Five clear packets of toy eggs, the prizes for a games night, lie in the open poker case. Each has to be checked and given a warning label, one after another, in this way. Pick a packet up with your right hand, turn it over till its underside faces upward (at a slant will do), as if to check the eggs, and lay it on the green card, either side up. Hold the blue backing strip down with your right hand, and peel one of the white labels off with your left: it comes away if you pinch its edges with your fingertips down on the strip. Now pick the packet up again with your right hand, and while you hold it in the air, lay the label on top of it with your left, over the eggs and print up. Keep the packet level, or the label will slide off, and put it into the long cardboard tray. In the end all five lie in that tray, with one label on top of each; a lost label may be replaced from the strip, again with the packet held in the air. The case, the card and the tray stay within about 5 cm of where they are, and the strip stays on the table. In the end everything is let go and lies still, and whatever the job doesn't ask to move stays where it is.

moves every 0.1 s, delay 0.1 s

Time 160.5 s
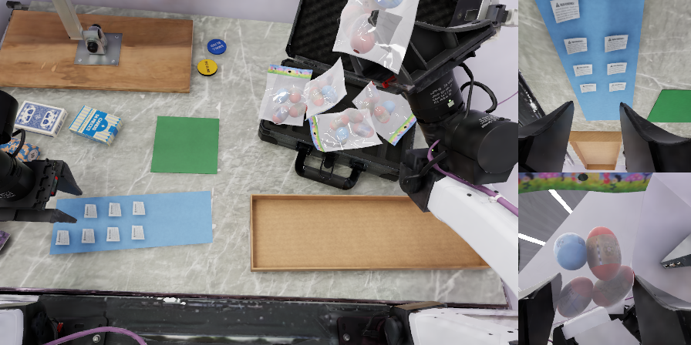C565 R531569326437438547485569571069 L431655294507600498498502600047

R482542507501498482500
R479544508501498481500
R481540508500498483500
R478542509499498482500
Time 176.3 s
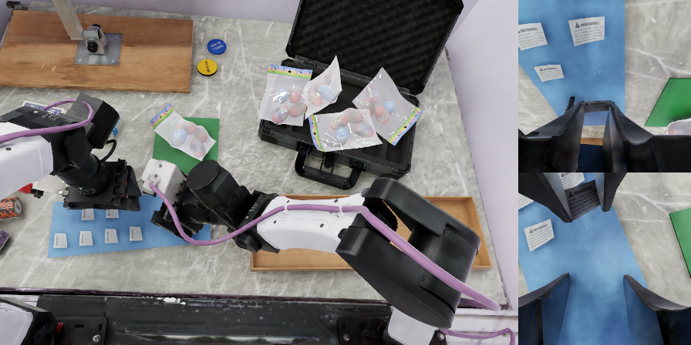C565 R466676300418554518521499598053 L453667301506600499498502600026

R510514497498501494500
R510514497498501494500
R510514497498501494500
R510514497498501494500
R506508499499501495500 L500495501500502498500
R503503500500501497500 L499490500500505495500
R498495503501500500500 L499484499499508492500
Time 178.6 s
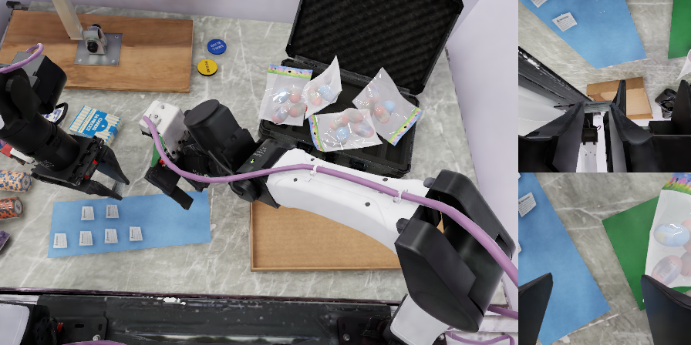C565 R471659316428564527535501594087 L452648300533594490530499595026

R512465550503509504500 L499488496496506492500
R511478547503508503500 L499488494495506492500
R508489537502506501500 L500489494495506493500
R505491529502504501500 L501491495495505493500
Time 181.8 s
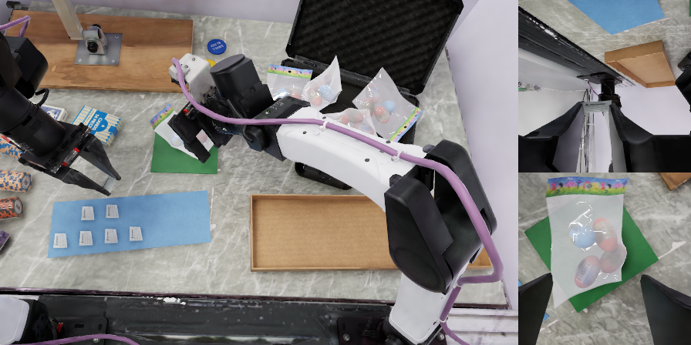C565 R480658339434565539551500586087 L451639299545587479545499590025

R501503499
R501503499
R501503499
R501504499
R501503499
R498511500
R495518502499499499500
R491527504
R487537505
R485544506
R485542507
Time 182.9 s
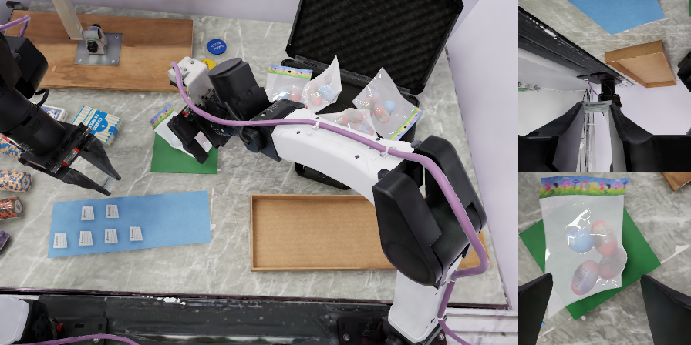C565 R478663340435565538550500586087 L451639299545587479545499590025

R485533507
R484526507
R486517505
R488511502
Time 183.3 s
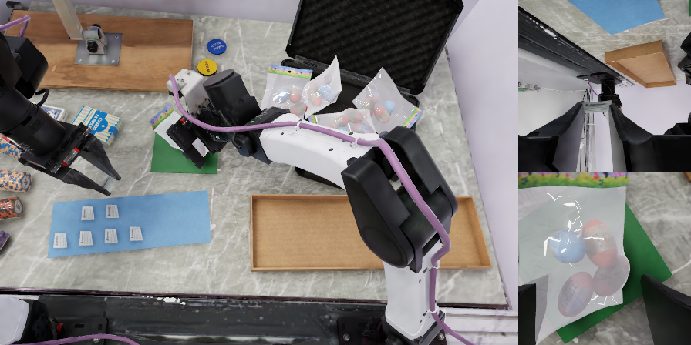C565 R476673342435566537550501586087 L451639299545587479545499590025

R491509499
R493508498
R494509498
R494510498
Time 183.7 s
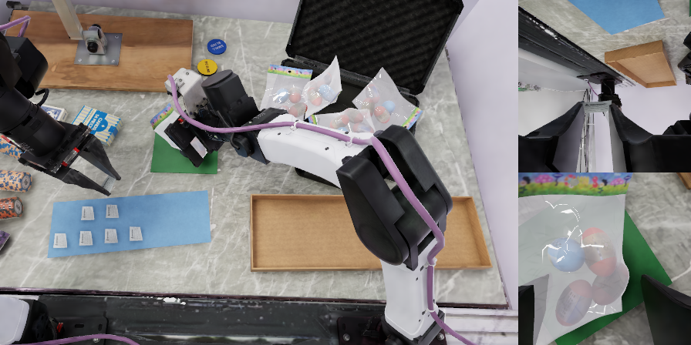C565 R475673343434565538550500586087 L451639299545587479545499590025

R495509498500499499494
R497508498500500499494
R500504500500500499488
R501500502500501500488
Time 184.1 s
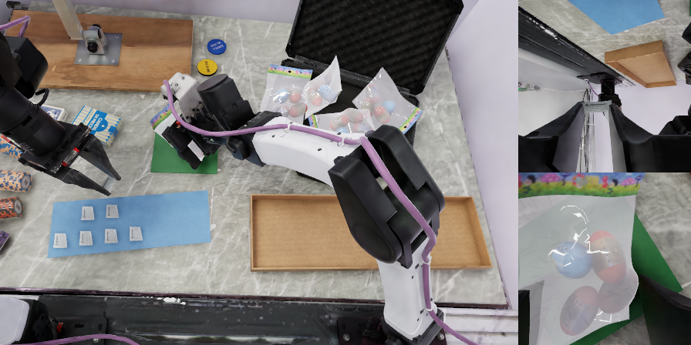C565 R473675342434566537549500587081 L451639299545587479545499590025

R502500502500501500488
R502500501500500500488
R502500501500500500488
R502500501500500500488
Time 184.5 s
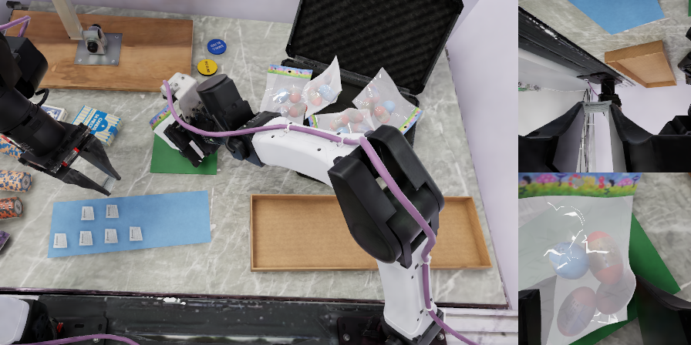C565 R473675342434566537549500587070 L451639299545587479545499590025

R501500501500500500488
R501500500500500500494
R501500500500500500494
R499494502502500501494
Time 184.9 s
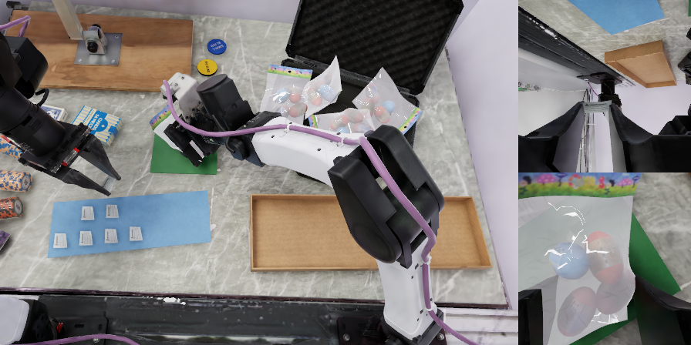C565 R473675342434566537549500587068 L451639299545587479545499590025

R497487504503500503504
R494476505504500504500
R493465507506500506500
R494451504506499506500
R495437503506499506500
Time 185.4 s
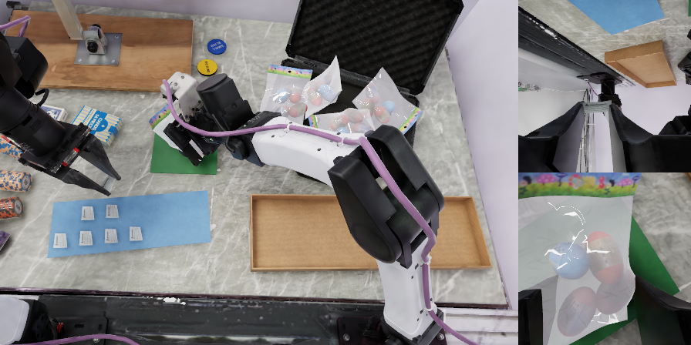C565 R473675343434565538549500587069 L451639299545587479545499590025

R496439502505499505500
R504443488504496504500
R513457473502493502500
R518473467500492500500
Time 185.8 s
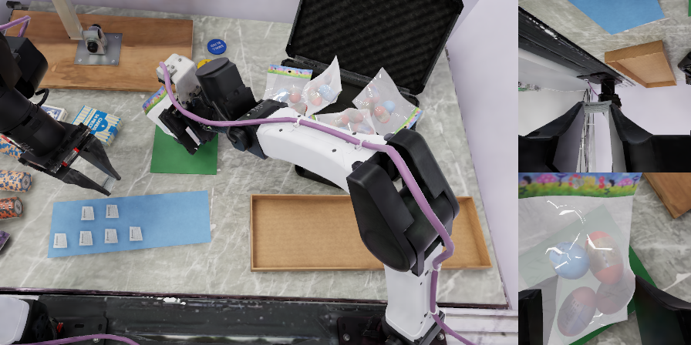C565 R472662344431560541549498587069 L451639299545587479545499590025

R523486459498490498500
R524494454498488497500
R522498456498488497500
R523496453498487497500 L506499502
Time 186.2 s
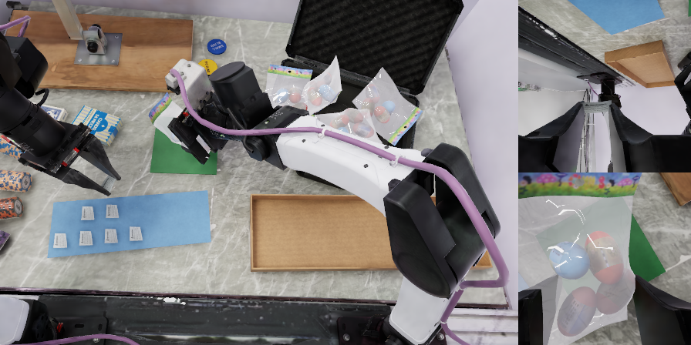C565 R478658335429561536544498590069 L451639299545587479545499590025

R521492452499486498500 L511498503
R519493454499486498500 L514497503
R520494450499485498500 L524496505
R521495449499485498500 L533496508498500500500
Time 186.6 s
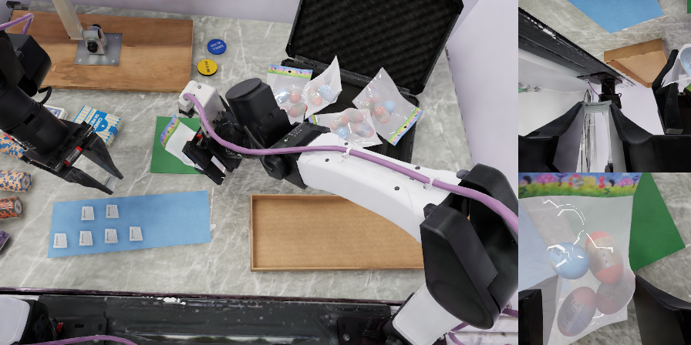C565 R484657325427562529536499593069 L452638299545587479546498589025

R521499452498486498500 L534496509
R522499450498486497500 L539496512497498499500
R523499450498485497500 L542498513495497499500
R522502452497486497500 L541499513495497498500
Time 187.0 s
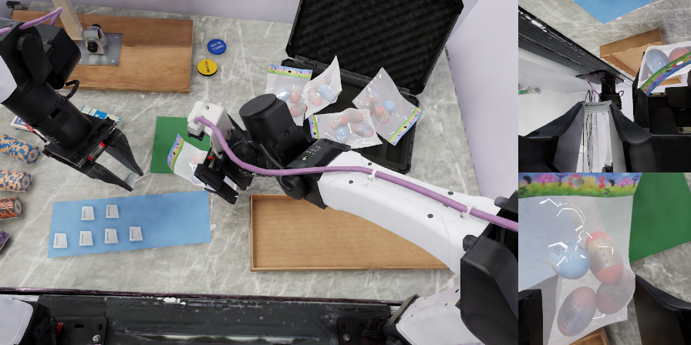C565 R489656314426563523527498596069 L461635300542588479549498587025

R523502452497486497500 L545499512495497498500
R522503454497487497500 L546499511495496498500
R520505458497488497500 L542499510495496498500
R514505467497491497500 L542504508495496498500
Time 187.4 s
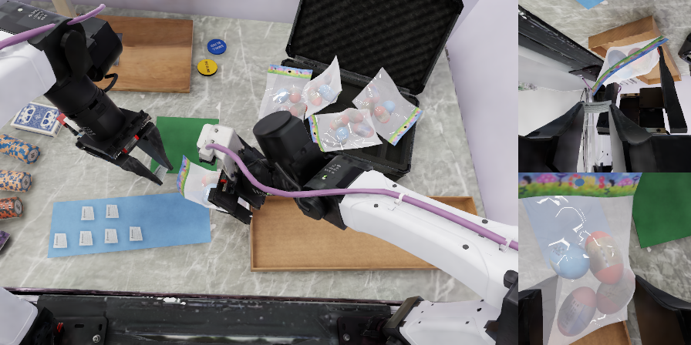C565 R494655304425564516519498598069 L473634303542588477550499586025

R509505477497493498500 L540509505495496498500
R507506482497494498500 L531509504495496498500
R507506483497495498500 L529513501496497498500
R507506483497495498500 L525515500497496498500
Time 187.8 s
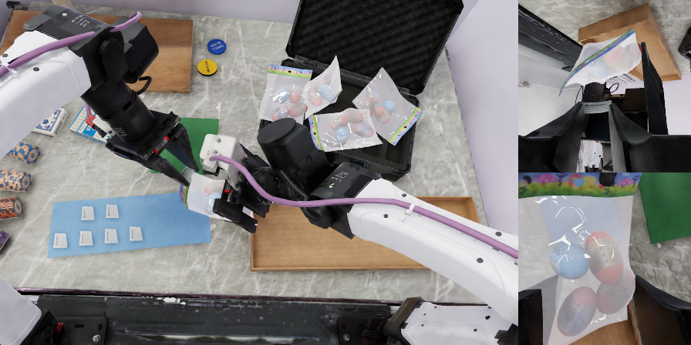C565 R495654301424564514516498599069 L482635303542587475550501587025

R507506484497495498500 L525518498497497498500
R507505485497496498500 L521518496496498499500
R504502490498497499500 L517518495496498499500
R501500495 L514518495496497499500
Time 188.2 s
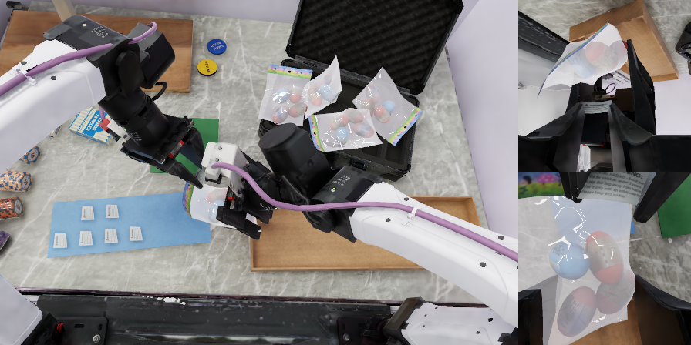C565 R497656298425566510513500599069 L487637303543587477549498587025

L513520493495498499500
L513518493495498499500
L513515494496498499500
L513515493496498499500
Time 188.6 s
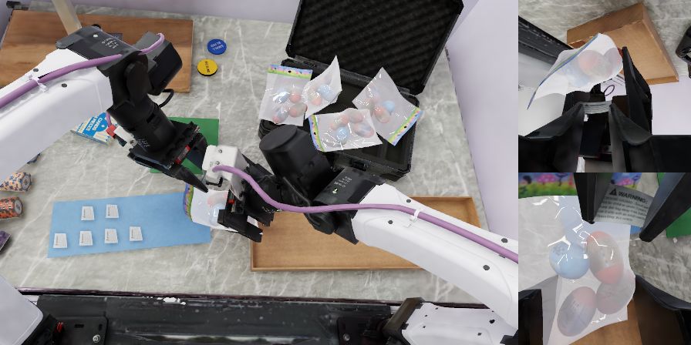C565 R497656297425566508511501599069 L489640303543587477549499587025

L513515492495498499500
L511513493495499499500
L508510494496499499500
L507510495496499499500
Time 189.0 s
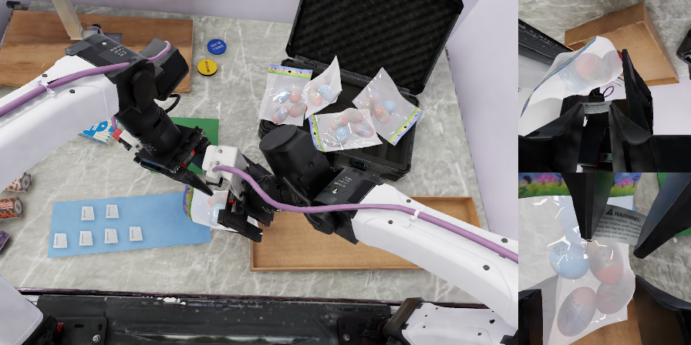C565 R497656297425566508511501599069 L491641302543587477548499588025

L506510494495499499500
L506510494495499499500
L506510493495499499500
L505508494495499500500
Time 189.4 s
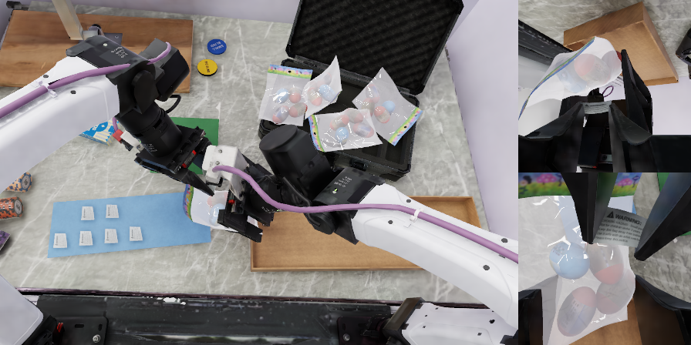C565 R497656297425566508511501599069 L491642302544587477548499588025

L504505497497499500500
L502503499
L501503500
hold
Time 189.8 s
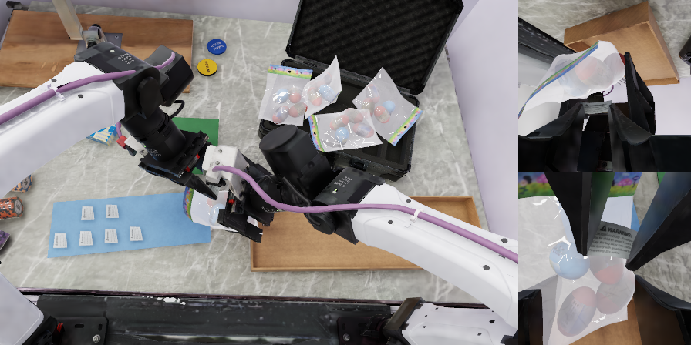C565 R497656297425566508511501599069 L492643301544586475547501588025

hold
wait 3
L503501496
L506502494
L508502493
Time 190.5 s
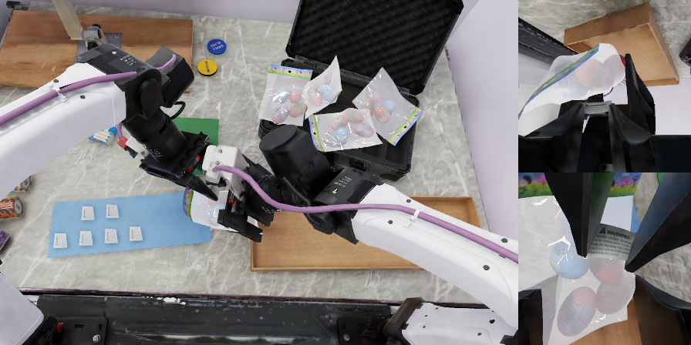C565 R497656297425566508511501599069 L493644300544586474547502588025

L508501495
L507500498
L507500498
L507500498
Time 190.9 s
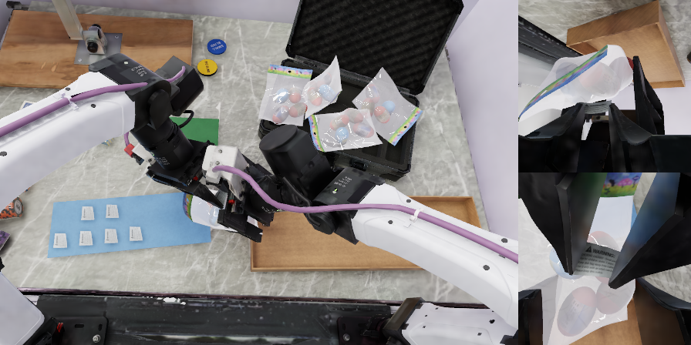C565 R497656297425566508511501599069 L495646298543586473548503588025

L506499498
L504498500
L502496502
L501496502
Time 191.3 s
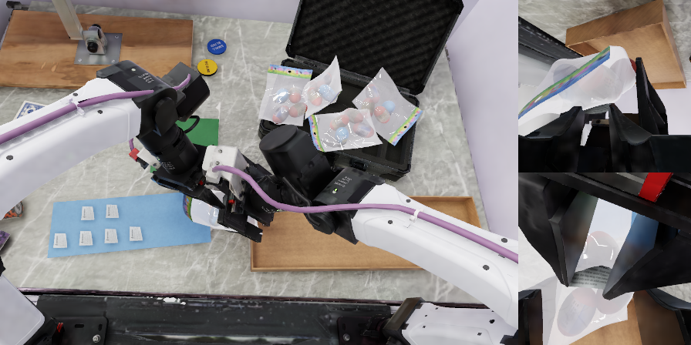C565 R497656296425566508511501599069 L497647297543586473548504588025

L500496502
L500496501
L499496501
L499496501
L499496501
L499496500
L499496501
L499496500
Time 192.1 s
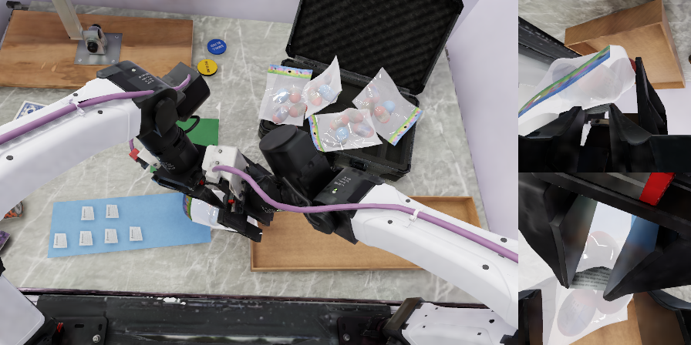C565 R497656297425566508511500599069 L497647297543586473547503588025

L499497501
hold
hold
hold
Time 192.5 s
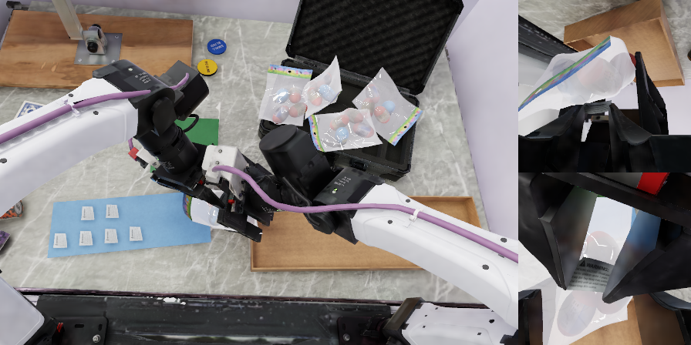C565 R497656297425565508511500599069 L497646297544586474547502588025

hold
L500501501500500500514
L500501501500500500511
L500500501500500500509
hold
